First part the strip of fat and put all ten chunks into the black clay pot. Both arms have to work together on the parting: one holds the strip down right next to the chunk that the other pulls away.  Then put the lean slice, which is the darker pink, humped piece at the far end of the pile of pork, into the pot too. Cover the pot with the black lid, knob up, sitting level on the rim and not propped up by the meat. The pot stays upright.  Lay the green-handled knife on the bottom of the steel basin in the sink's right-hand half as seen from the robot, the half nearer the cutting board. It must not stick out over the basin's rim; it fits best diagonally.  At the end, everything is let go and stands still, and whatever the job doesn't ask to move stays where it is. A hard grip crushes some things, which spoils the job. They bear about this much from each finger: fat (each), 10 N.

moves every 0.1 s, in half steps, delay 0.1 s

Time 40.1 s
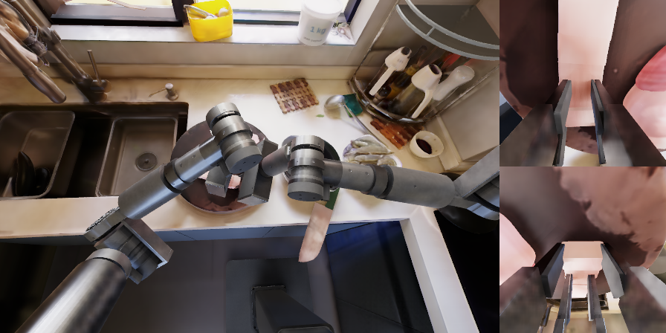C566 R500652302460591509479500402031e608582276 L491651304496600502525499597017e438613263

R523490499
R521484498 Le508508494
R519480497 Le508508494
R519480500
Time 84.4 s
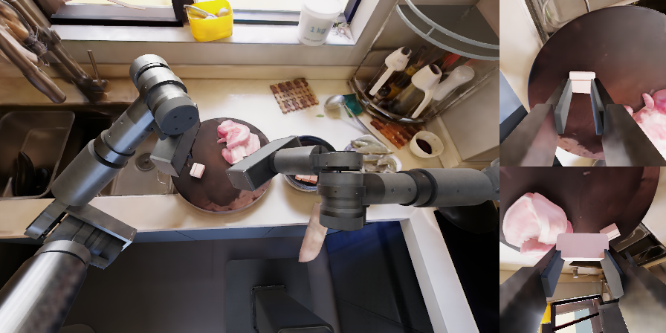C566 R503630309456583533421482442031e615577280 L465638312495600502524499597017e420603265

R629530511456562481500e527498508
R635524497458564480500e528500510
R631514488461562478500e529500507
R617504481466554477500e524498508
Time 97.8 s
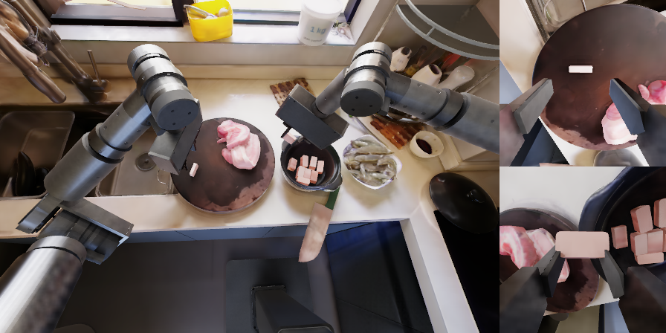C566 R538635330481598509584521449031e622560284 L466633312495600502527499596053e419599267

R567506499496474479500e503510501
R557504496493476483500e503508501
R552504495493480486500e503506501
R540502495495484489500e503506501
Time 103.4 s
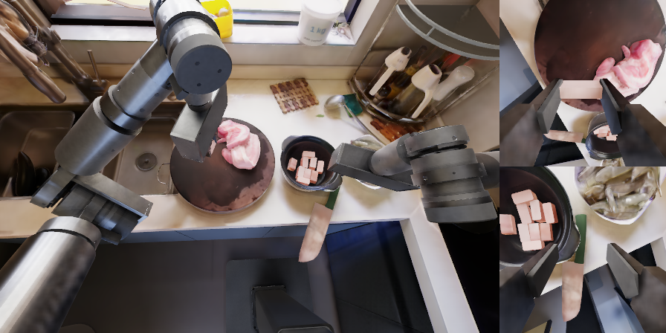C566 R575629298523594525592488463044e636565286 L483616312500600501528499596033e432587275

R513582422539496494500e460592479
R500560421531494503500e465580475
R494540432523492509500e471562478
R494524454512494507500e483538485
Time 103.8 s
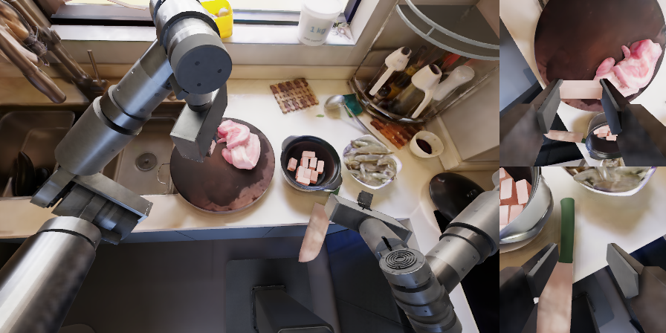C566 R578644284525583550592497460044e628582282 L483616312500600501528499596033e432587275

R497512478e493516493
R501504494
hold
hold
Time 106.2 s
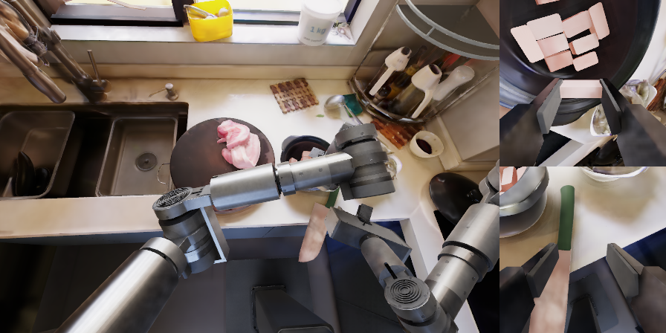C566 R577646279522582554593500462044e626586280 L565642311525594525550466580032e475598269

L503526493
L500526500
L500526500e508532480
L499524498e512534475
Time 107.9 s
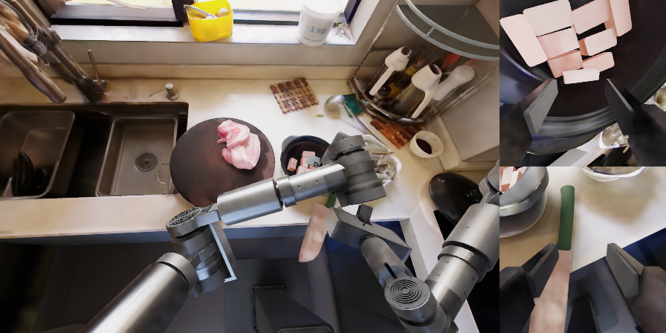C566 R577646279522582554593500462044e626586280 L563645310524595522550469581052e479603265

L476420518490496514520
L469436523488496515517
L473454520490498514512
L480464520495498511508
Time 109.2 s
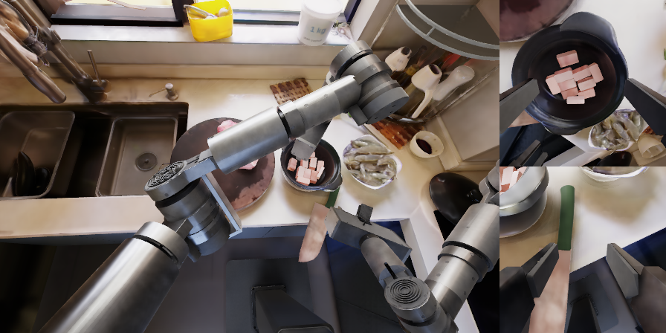C566 R577646279522582554593500462044e626586280 L540632329507599510552488585079e474579275

L310526601491494508500e429494516
L310526580491496508500e432492514
L328522556490494507500e439494509
L363516535491496504500e454492506
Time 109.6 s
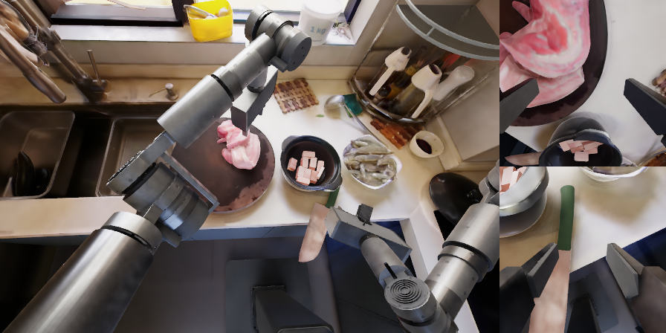C566 R577646279522582554593500462044e626586280 L506637346502600504551495586079e463578278

L417510516494498502500e471496503
L470504505e487500502
L494502502
hold
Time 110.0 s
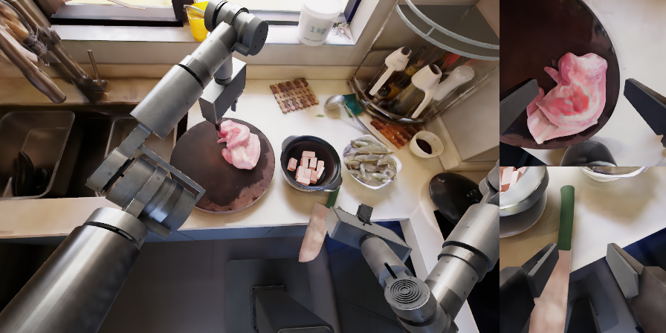C566 R577646279522582554593500462044e626586280 L490639349500600501550499587079e457578279

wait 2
L501510502
L501520502
L502526499
L502526499
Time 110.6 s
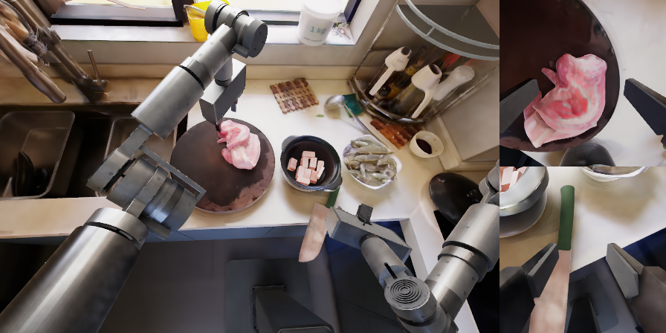C566 R577646279522582554593500462044e626586280 L490641350500600501550499587079e457578278

L502526499
L502526499
L502526499
L499526498
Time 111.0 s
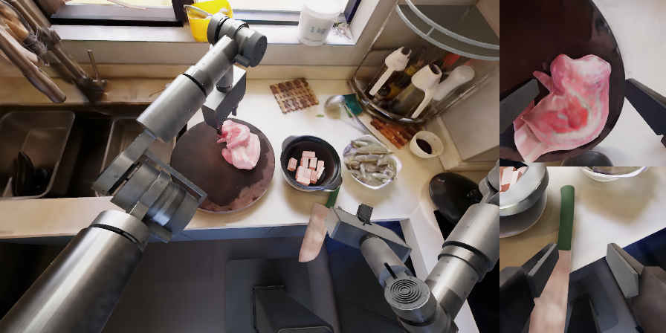C566 R577646279522582554593500462044e626586280 L490646350500600501550499587079e457580278

L499526498
L502526499
L502522499
L499518498e491502501
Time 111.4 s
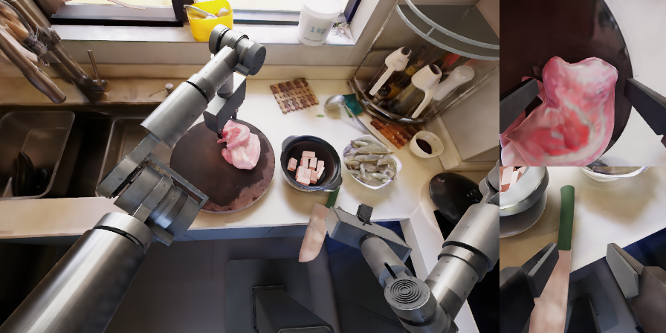C566 R577646279522582554593500462044e626586280 L490651350500600501550499587079e458582277

L499510498e489500502
L496504501
L498502501500498500495
L499500498500498500495
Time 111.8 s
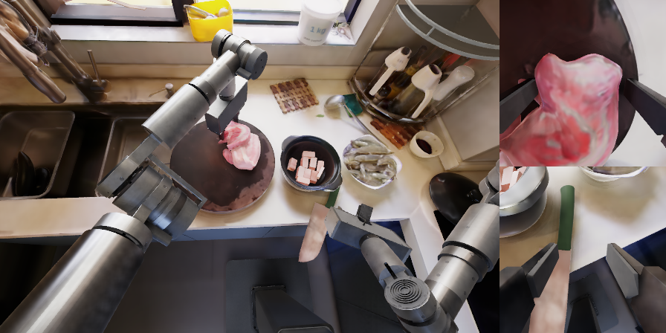C566 R577646279522582554593500462044e626586280 L491653350500600501550499586077e457582277

L500500500500500500491
L500500500500500500491
L500500500500500500491
L500500500500500500491
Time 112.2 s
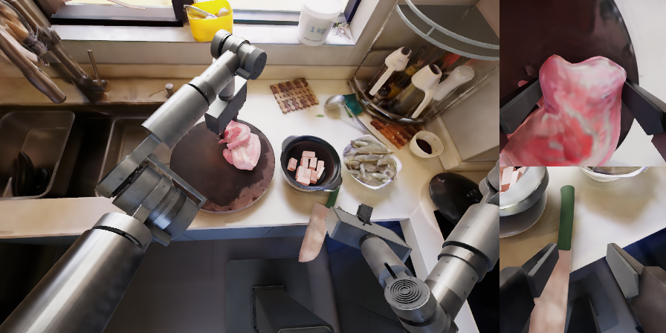C566 R577646279522582554593500462044e626586280 L491653350500600501550499587068e457582277

L500500500500500500491
L500500500500500500491
L500500500500500500491
L500500500500500500495
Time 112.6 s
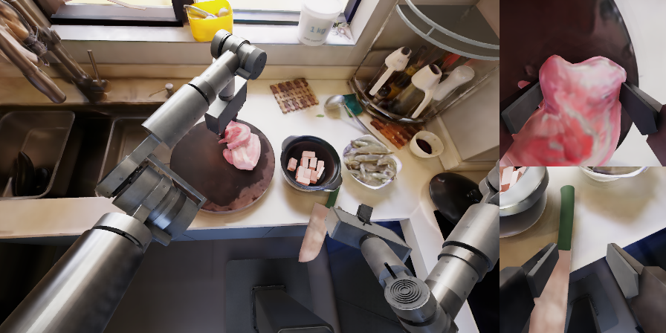C566 R577646279522582554593500462044e626586280 L491653350500600501550499587064e457582277

L500500500500500500495
L500492500500500500495
L500484500500500500505
L500474500
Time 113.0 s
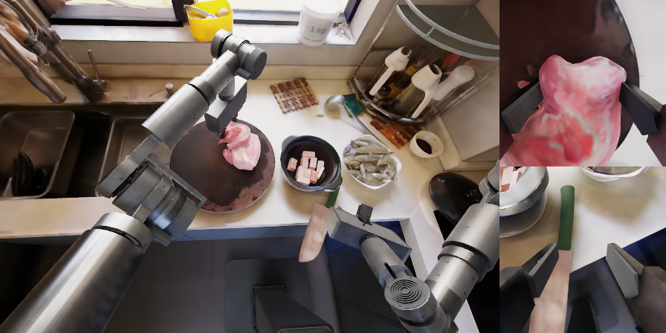C566 R577646279522582554593500462044e626586280 L491653350500600501550499587064e457582278

L501464502
L515444497
L526424492
L527440494
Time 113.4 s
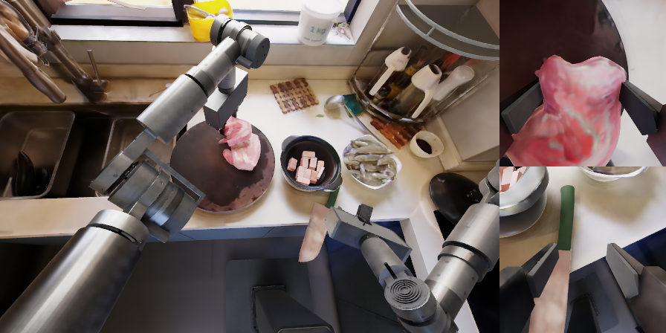C566 R577646279522582554593500462044e626586280 L492644349499600500549500587064e457579278

L526460495
L514482496
L504494499
hold
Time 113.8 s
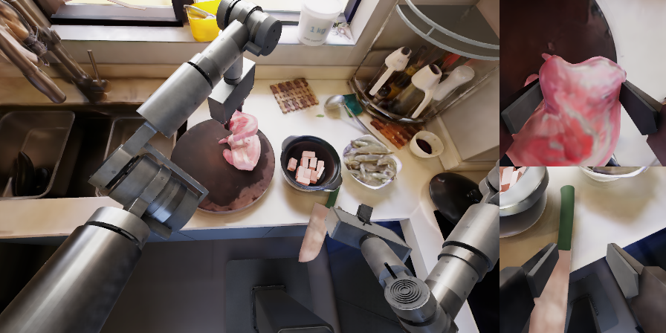C566 R577646279522582554593500462044e626586280 L495637348499600501549499587064e459576279

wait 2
L523498499504504499500e506504498
L587494490514518500500e526510495
L661490468523536499500e548514492
L713490434527548497500e563518487
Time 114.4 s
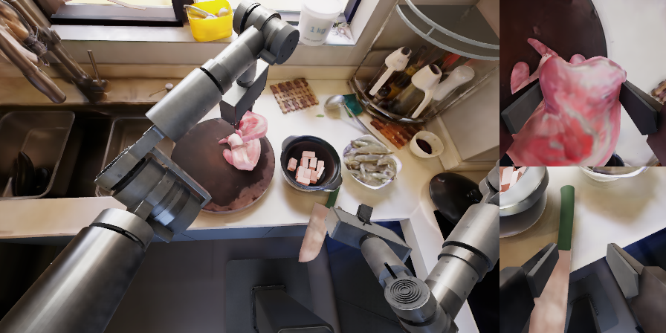C566 R577646279522582554593500462044e626586280 L513635345501599511560491579064e463578278

L721494399523552495500e568520484
L691500383516548492500e560518482
L622502412508532494500e537512487
L548500461503512498500e518504495
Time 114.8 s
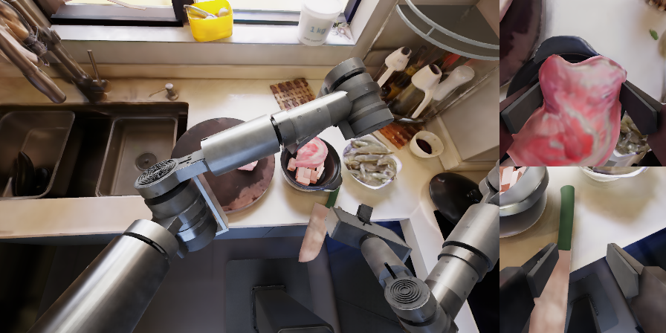C566 R577646279522582554593500462044e626586280 L550634327511597522580479556064e473581275

L509500492
hold
hold
hold
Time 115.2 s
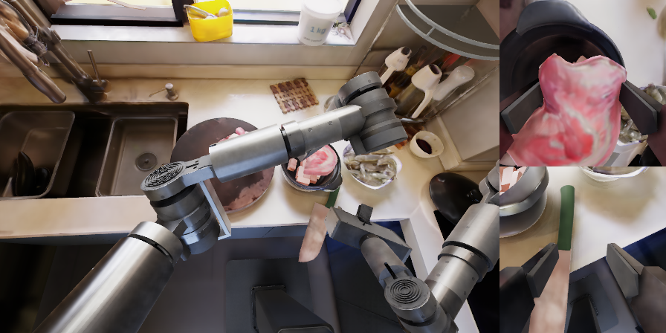C566 R577646279522582554593500462044e626586280 L554634324512597522581478554064e475582275

hold
L500510500
L500522500
L500526500e513540484
L500526500e518546481
L506528494
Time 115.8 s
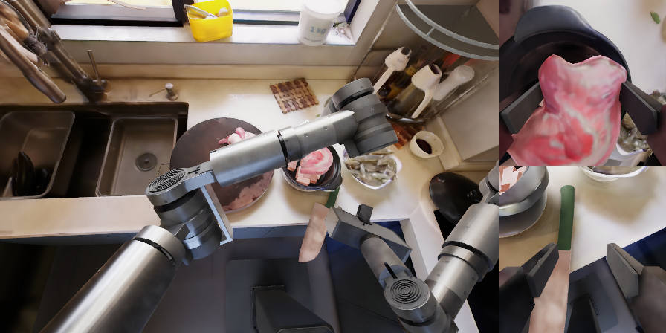C566 R577646279522582554593500462044e626586280 L552638325511597523581478554064e476586273

L503528493
L499528498
L497528499e510528486
L497526499e512530485
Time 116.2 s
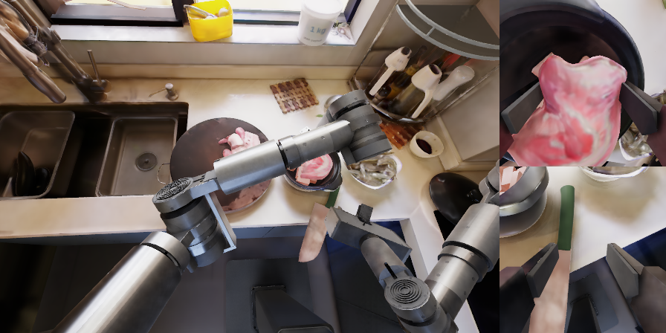C566 R577646279522582554593500462044e626586280 L552644325511597523581477554064e477591271

L504528495
L502526496
L499526498
L500524500
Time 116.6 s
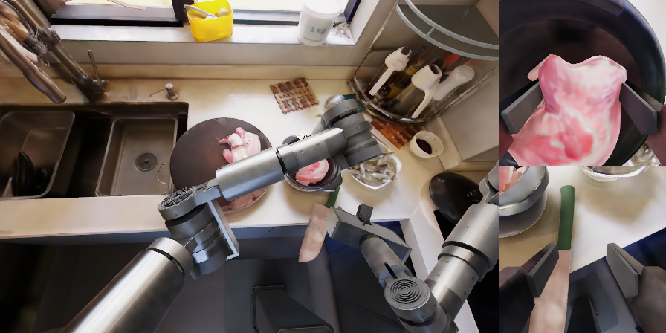C566 R577646279522582554593500462044e626586280 L553649324512597522581477554064e478596269

L500520500e509518489
L499510498e509514489
L502504496
L502500499500500500514
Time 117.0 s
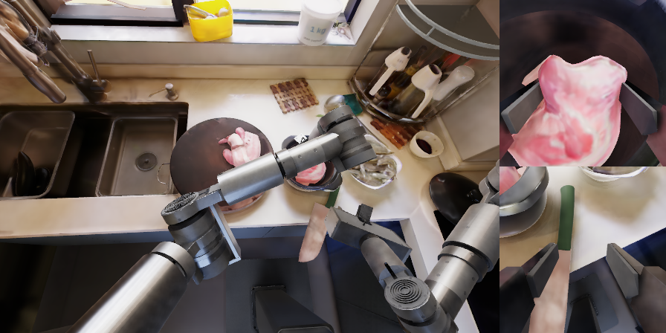C566 R577646279522582554593500462044e626586280 L553652325512597522581478554064e478598268

L500500500500500500513
hold
hold
hold
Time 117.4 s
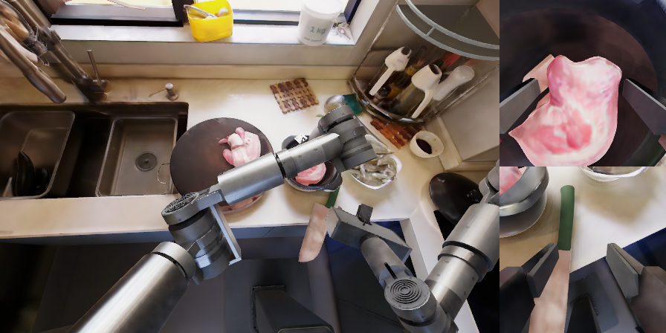C566 R577646279522582554593500462044e626586280 L553652324512597522581478554077e478598268

hold
L500486500
L500470500
L498444504500502493495
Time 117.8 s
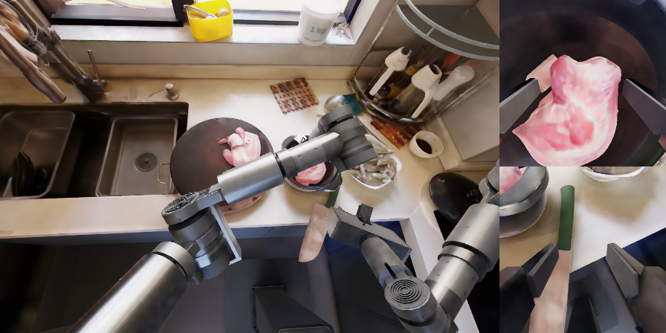C566 R577646279522582554593500462044e626586280 L553650324511597522581478554077e478598268

L493426507498502487495
L486436512498502479491
L482454517499500477491
L482474512498500482491
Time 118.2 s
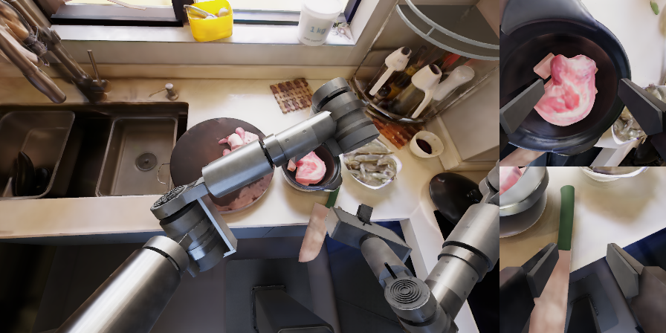C566 R577646279522582554593500462044e626586280 L552637325523595520579469553068e473596270

L487486509498500487491e459500510
L493496504500500493491e472494509
L491500504501500502491
L497500502501500502494
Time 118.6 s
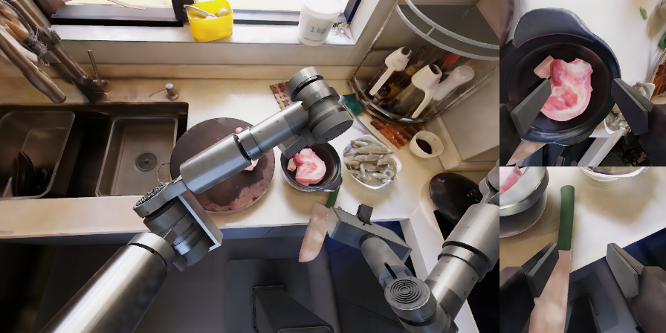C566 R577646279522582554593500462044e626586280 L550635326531593519576463553054e466597271

hold
hold
hold
L502500496496500498500e500500500
L507506488490504492500e496506498
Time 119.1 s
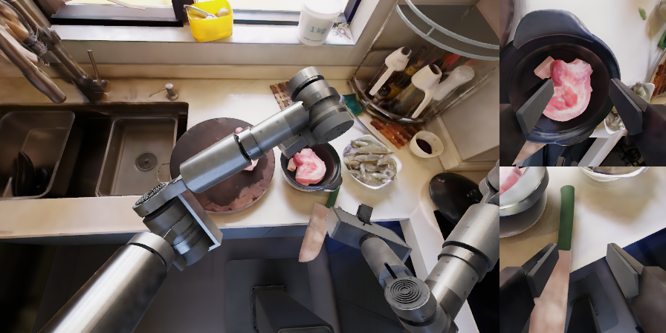C566 R577646279522582554593500462044e626586280 L550634326531593519576463553051e466597271

L513510477485510484500e489516495
L518510469478512474500e483524492
L522504464472514465500e478530488
L526492464471514457500e476534485
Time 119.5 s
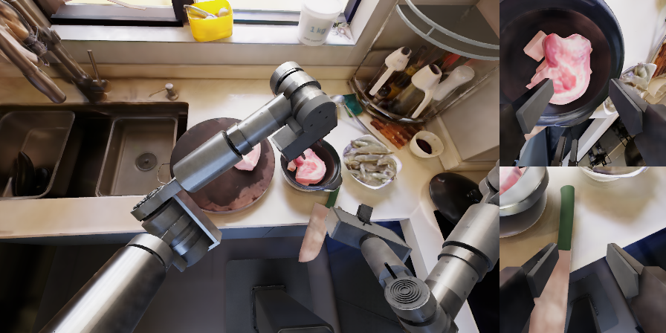C566 R577646279522582554593500462044e626586280 L554635320546589503575459551051e464600270

L527474468472512447500e473538482
L522456478473508441500e471540478
L512436492476504434500e472540475
L499418510483498430500e471542474
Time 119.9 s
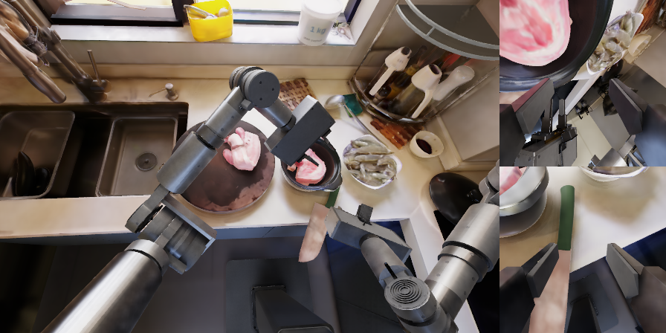C566 R577646279522582554593500462044e626586280 L560624314581555480555438555051e458609266

L480408532486490432500e472540473
L460404545489486433500e475538473
L444408554494482437500e477536472
L432418560496478443500e478532474
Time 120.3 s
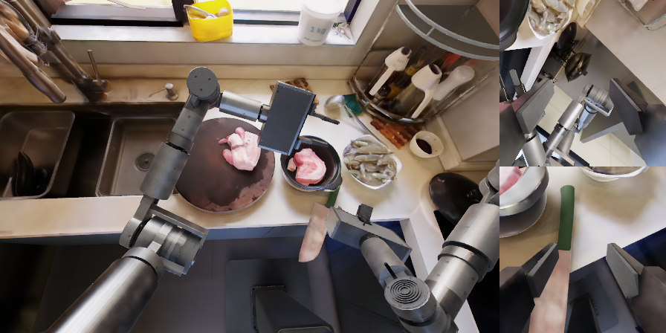C566 R577646279522582554593500462044e626586280 L555605321598511484519424562051e453616261

L427432560497476452500e482528476
L429450552499478462500e484522479
L443464537500484474500e488514486
L465482523499490484500e494508492
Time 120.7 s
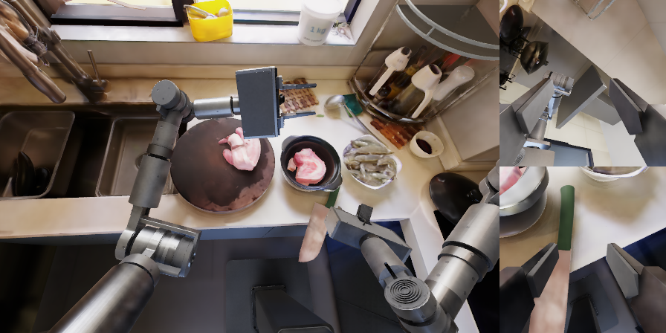C566 R577646279522582554593500462044e626586280 L540590333597476501481425563051e449621256

L487496509501496494500e499502498
hold
hold
hold
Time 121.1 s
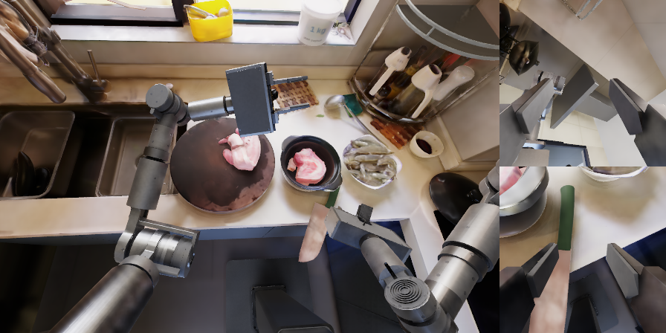C566 R577646279522582554593500462044e626586280 L538589334596473503477425563051e449622255

hold
R492508506
R485516510
R490514507
R491514508500502500500
R489520512
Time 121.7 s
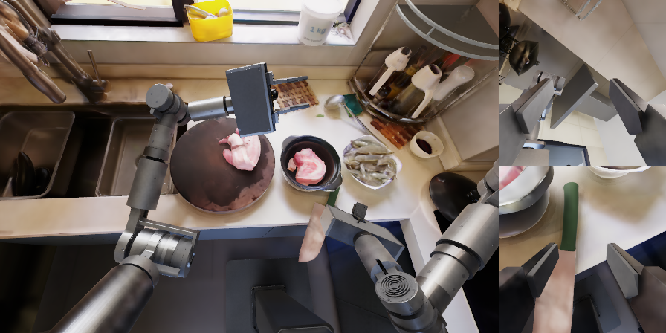C566 R575648281522582554592500462044e626587280 L538589334596473503477425563051e449622255

R493512507
R496512508
R493518512
R496520512
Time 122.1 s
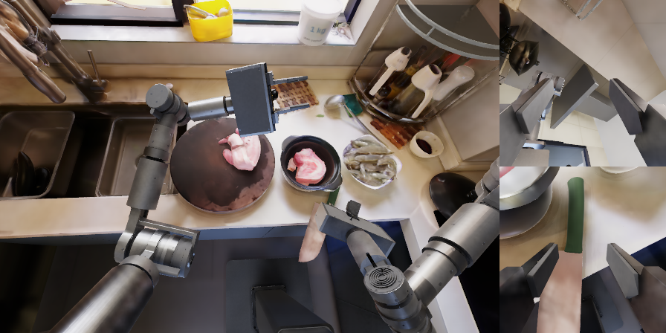C566 R573652283522582553592500461044e625588280 L538589334596473503477425563051e449622255

R496520512500502500500e503520493
R498520511e504522492
R501522509
R502520511
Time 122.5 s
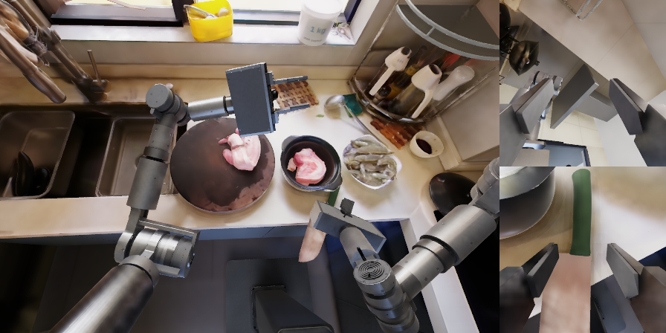C566 R572656286522582553592501461044e625590279 L538589334596473503477425562051e449622255

R505520511
R505520511
R505518511
R507516510e508518494
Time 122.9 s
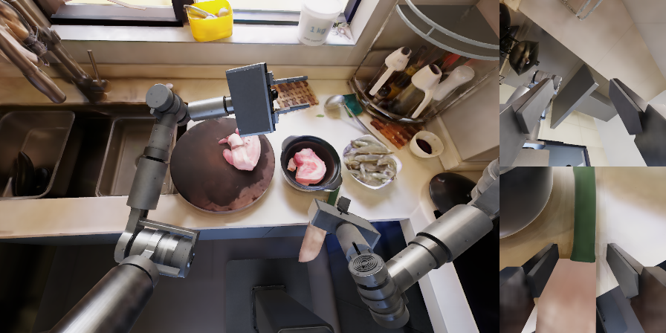C566 R572660288522582553592501461044e627592279 L538589334596473503477425562051e449622255

R506514508e510520493
R503510501
hold
R500500500500500500492
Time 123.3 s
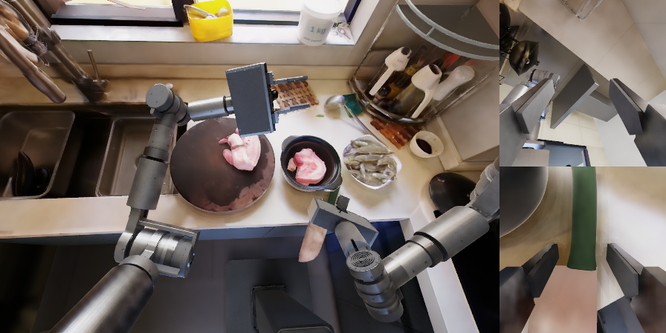C566 R573662289522582553592501461044e628594278 L538589334596473503477425562051e449622255

R500500500500500500492
R500500500500500500483
R500500500500500500483
R500500500500500500483
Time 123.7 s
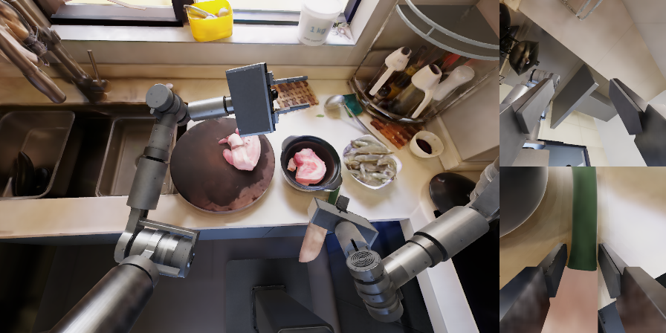C566 R573662289522582553592501461028e628594278 L538589334596473503477425562051e449622255

R500500500500500500483
R500500500500500500492
R500500500500500500492
R500492493500500500492
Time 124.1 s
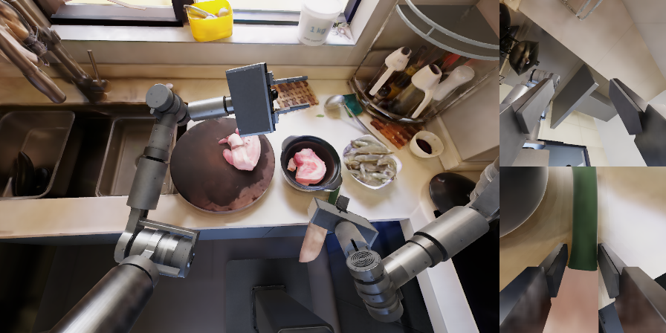C566 R573662289522582553592501461027e628594278 L538589334596473503477425562051e449622255

R502486484
R502480474492500503490
R501478466487500506490
R504470455482500509490
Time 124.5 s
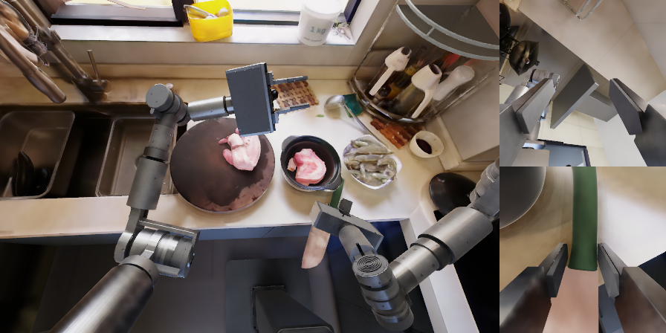C566 R574659283521585549592500461027e630594278 L538589334596473503477425562051e449622255

R505462446476500511490
R504444466470500513490
R501430487468502514490
R500410500476504514490
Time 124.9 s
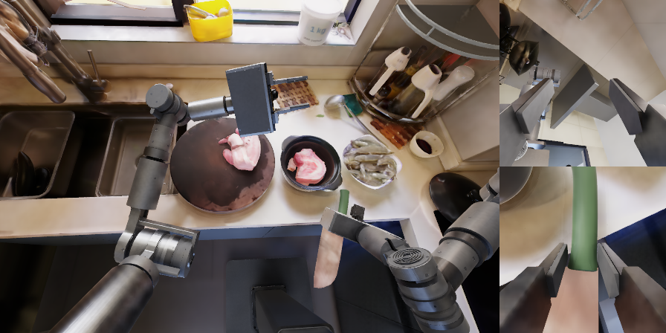C566 R574650275514594532592499462027e634592279 L538589334596473503477425562051e449622255

R499396503481502510490
R499414506488500508490
R497438507493500507490
R499470503
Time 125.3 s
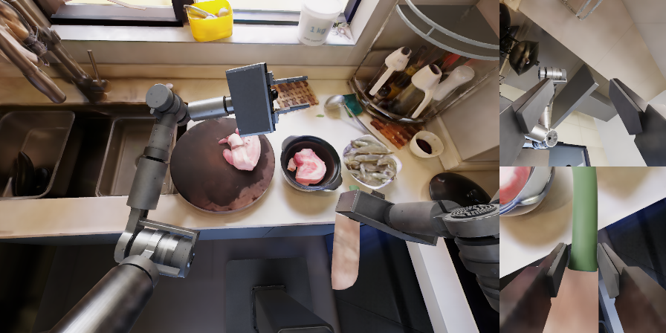C566 R574631275508598518592500461027e638584283 L538589334596473503477425562051e449622255

R499490503e503484505
Re501486504
hold
hold
